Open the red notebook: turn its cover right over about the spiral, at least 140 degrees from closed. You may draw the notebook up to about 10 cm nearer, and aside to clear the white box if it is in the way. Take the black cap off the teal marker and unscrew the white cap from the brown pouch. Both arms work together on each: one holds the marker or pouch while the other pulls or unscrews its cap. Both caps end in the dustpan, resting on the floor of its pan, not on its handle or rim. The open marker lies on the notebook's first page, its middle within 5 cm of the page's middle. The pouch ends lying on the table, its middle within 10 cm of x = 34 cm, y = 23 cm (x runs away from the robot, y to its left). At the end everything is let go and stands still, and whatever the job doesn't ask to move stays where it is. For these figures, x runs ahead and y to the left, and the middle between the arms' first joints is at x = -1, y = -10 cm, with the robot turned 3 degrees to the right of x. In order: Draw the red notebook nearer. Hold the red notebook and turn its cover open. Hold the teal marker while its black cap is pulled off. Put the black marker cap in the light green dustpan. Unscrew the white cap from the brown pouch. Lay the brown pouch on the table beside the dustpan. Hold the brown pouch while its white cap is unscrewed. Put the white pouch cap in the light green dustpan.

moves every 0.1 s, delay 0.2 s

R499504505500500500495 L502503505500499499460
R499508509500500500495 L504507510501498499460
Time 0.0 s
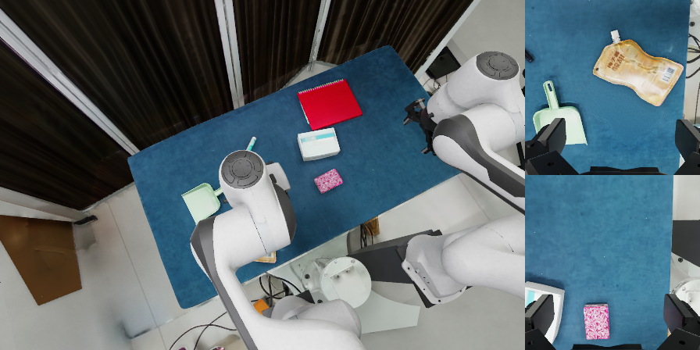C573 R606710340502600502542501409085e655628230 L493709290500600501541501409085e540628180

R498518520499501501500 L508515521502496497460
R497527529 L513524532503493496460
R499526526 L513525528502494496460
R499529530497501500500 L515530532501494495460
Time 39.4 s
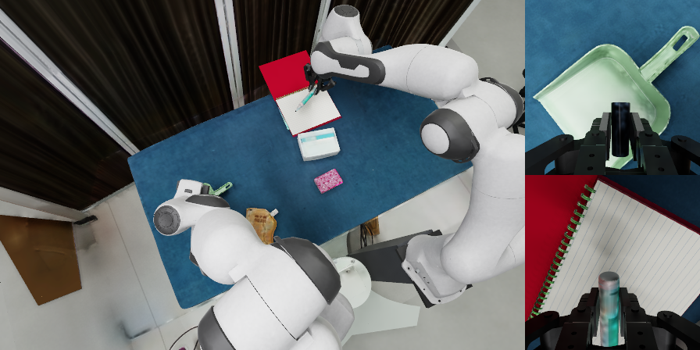C573 R547767412487598485577501436015e611657327 L450769305506595531599500483015e504626238

R510501494 L498498502
R507501493 L498499502
R506501492 L499499503
R506501492 L500500503
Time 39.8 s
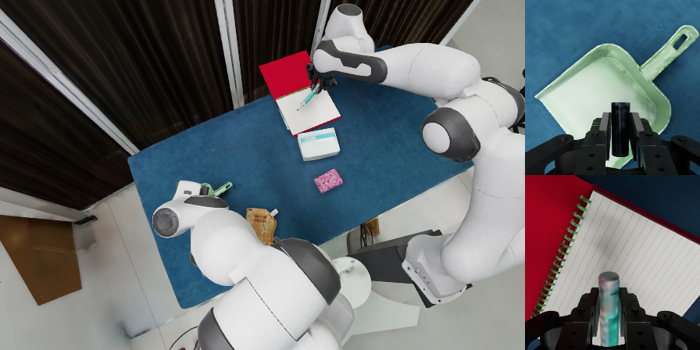C573 R549767413487598485576501435015e612657327 L449769305506594532598500482015e504625238

R506501492 L500500504
R505501493 L500500503
R504500495 L499501502
R502499497
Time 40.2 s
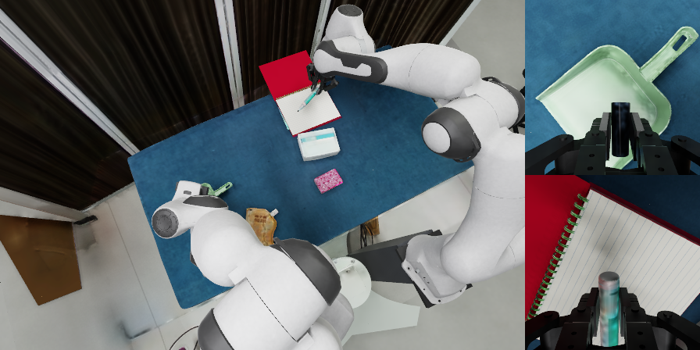C573 R550768412487598484577500436015e612657327 L449768305506594533598500482015e504625238

R501499499
hold
hold
hold
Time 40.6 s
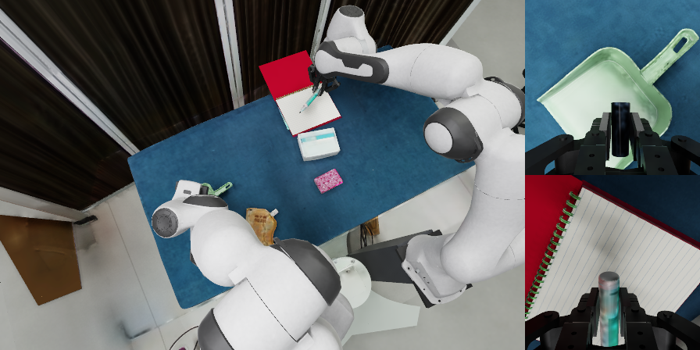C573 R551768411487598483578500437015e612656327 L449768305506594533598500482015e504625238

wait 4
R499506501 L499507501
R499511501 L499512501
R498521501 L497522501
R497530501 L495530501
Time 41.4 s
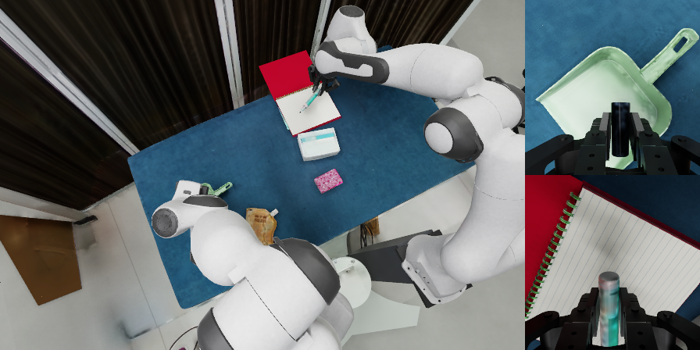C573 R551768411487598484578500437015e612656326 L449769305506594533598500482015e504625238

R497532502 L494533501
R497532503 L493532501
R497524504 L493525501
R497518504 L493518501
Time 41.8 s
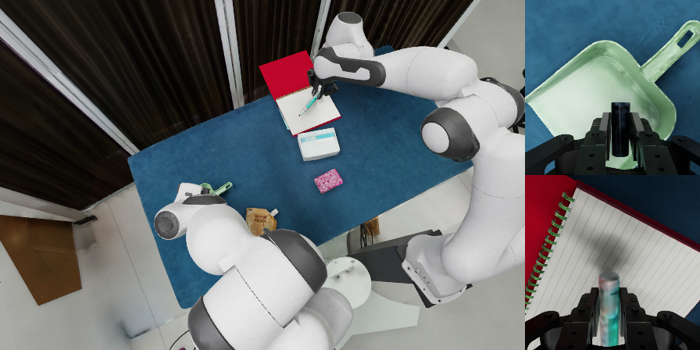C573 R551774411487598484578500437015e611658328 L450776306508594534598498482015e499629242

R497510505 L493510500
R497505505 L493504500
R497503506 L494501499
R496503505 L494500499
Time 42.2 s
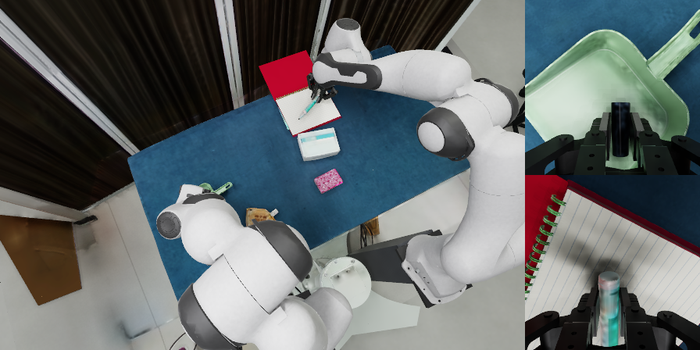C573 R551779410487598484578500437015e611660329 L450781306509594534598497482015e495632246

R496503505 L495500498
R496503505 L495500498
R497503505500500500517 L496501498499499502514
R497503505500500500517 L498501498500499501512
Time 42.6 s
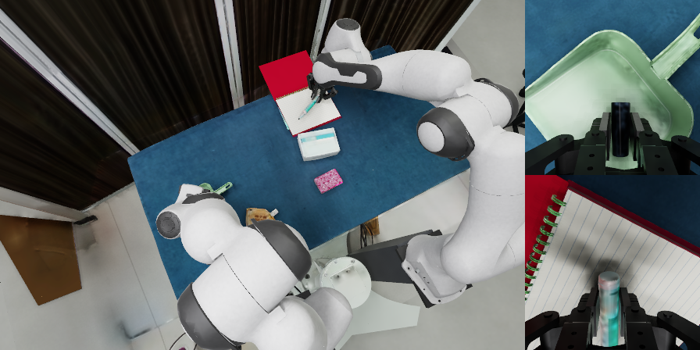C573 R551779410487598484578500437015e611660329 L449781306508594534598498482015e495632246

R498503504500500500516 L499501499500499500512
R499502502500500500508 L500500499500500500505
hold
hold
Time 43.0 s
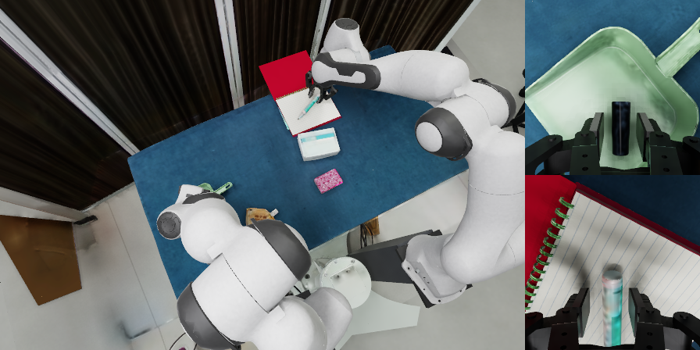C573 R550779412487598484578500437032e610662330 L448782306506594534599500483027e494632246

hold
R501498499
R501499499
R501499498
R501499498
R501499498
R501499498
R501495498 L500496500
R501491498 L500492500
R501482498 L500481500
R501473497498501500500 L500471500
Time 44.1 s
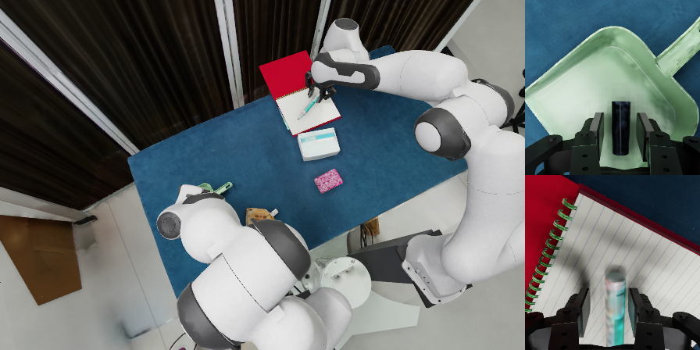C573 R550780412486598484578501437031e610662330 L448782306506594534598500483027e495632246

R500467493495504500529 L503461499500497499500
R499465489492507501529 L508455497500495498500
R498470485488512503526 L516458494499491496511
R497476482485516504517 L523464493498487495511
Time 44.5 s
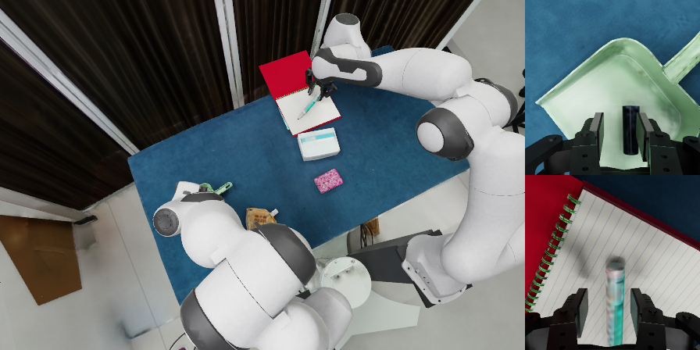C573 R550774411487598482578499437039e611660329 L446776307505594533598501482027e497630244

R497483480482519505507 L530474492497482494509
R496486479481520506500 L534483492497478493500
R494487478480521506500 L535489491497475493500
R493487478480521506500 L532492490496474494500
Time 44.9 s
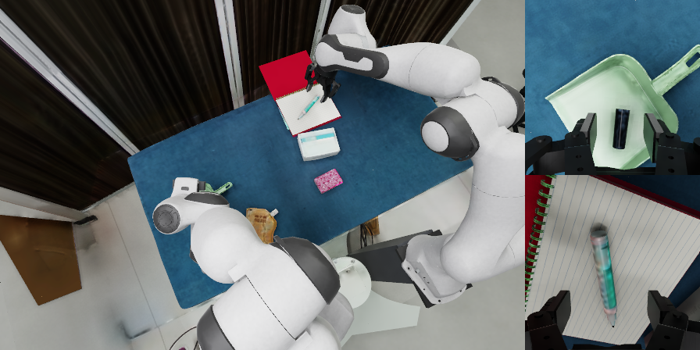C573 R549768407480594471569492428061e612658328 L449767307503594533600498495038e504625238

R492487479479521506500 L531493491496473494500
R492487479479521506500 L530492491496473495500
R492488479479520506500 L530492492496472495500
R492489478479520506500 L530491492496472495500
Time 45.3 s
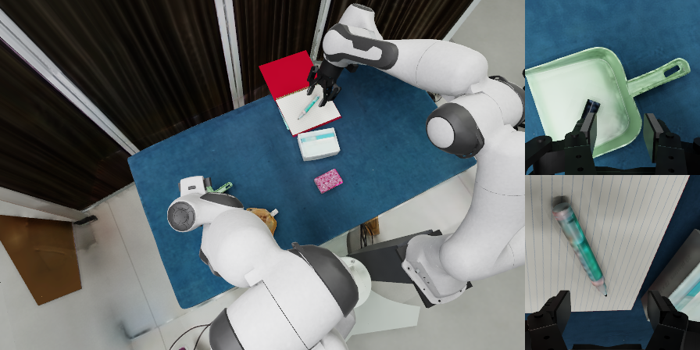C573 R547765401469586459555481419061e616658330 L457766307502595531598492520038e509623236

R492491477479521505500 L531491493497472495500
R493491476479521505500 L531491493497472495500
R494490475478521505500 L531491492497472495500
R495488474478520505500 L530492492497472495500
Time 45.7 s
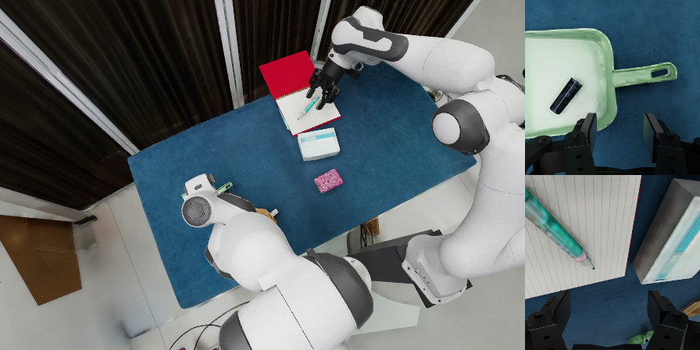C573 R545761396455575451541468415061e619658331 L463765306499596527588488546038e513622234

R496486474478520505500 L530492491497472495500
R496485473479520505500 L530492491497472495500
R497484472479520504500 L529492491497472495500
R497482471479520504500 L528492490497472495500
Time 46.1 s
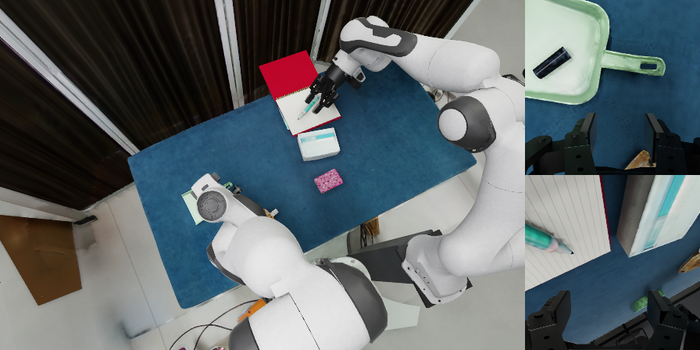C573 R542760390442561447527453416061e622658331 L471764306498597523572485568038e517621231

R498482471478520504500 L527493489497472495500
R498482471478520504500 L527493488496472495500
R499483472479520503500 L527495487495472494500
R499484472479520503500 L526495487495472494500
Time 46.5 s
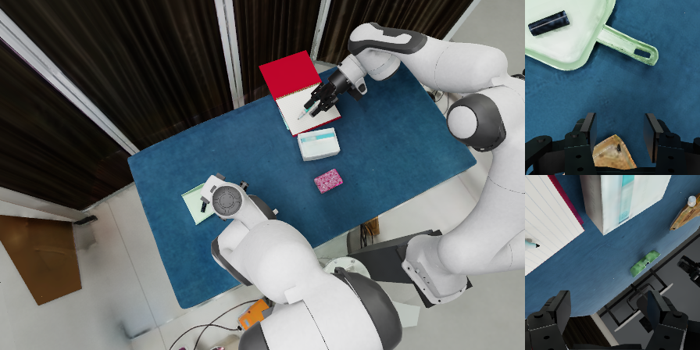C573 R540757385428546448516438423061e626655331 L479763306497598521551484585038e520620228

R499484472479520502500 L526498487495472495500
R499485472479520502500 L525500486495472495500
R499487472479520502500 L525502486495472495500
R499488473479520501500 L525504486495472495500
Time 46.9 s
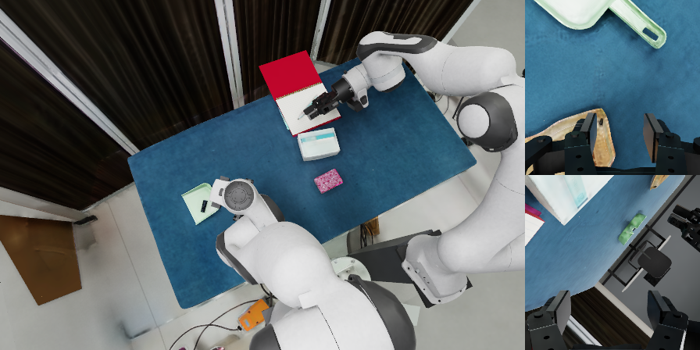C573 R538753379417531454508424435061e629652329 L486763306498599517525484595038e524620227

R500489473479520501500 L524504487495472495500
R500489473479520501500 L524505487494472495500
R501489472479519501500 L524505487494472495500
R501489472478519500500 L524505488494471495500
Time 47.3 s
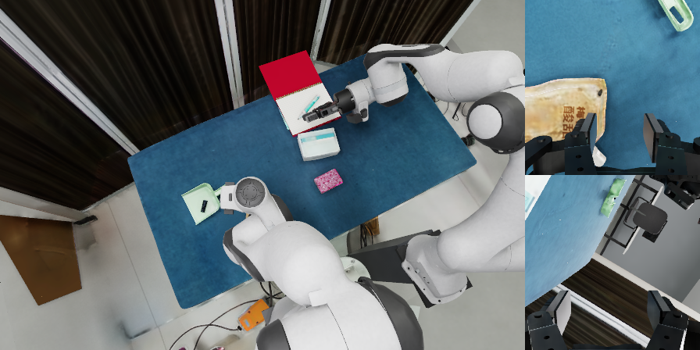C573 R536749374408517465503413451061e632648326 L494765305499599514499486599038e526620227

R502489472478519500500 L524506488495471495500
R502490472478519500500 L524507488495471494500
R504493477484513499500 L517505489496479495500
R504494477485512498500 L516505489496481496500
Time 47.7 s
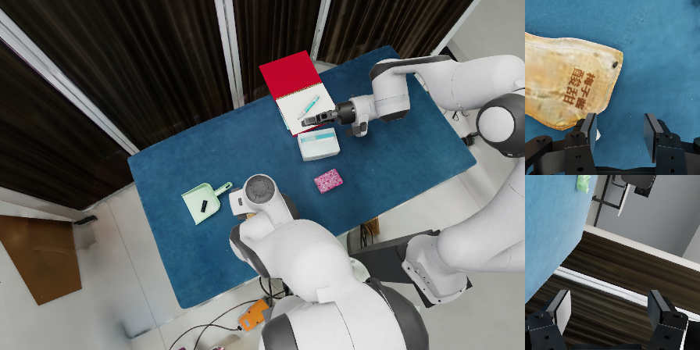C573 R534747369403507478501406466061e633645324 L500766304501599511475490596038e527620227

R504494480486511498500 L516505491496481496500
R504494482485511499500 L517506491496481496500
R505496483488508498500 L514505491496486496500
R505497484489507498500 L512505491496487496500
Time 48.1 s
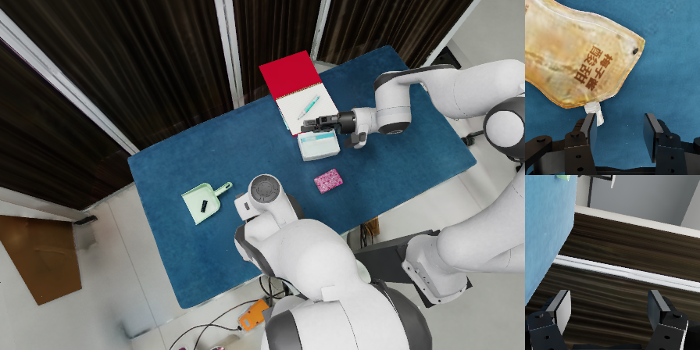C573 R533744365400501492500402481061e634641320 L505767304503600509455493589038e528620227

R505497485490507498500 L512506492496488496500
R504496485489508499500 L513506492497487496500
R504496485490507499500 L513506493497488496500
R505496484490506499500 L513505493497489497500
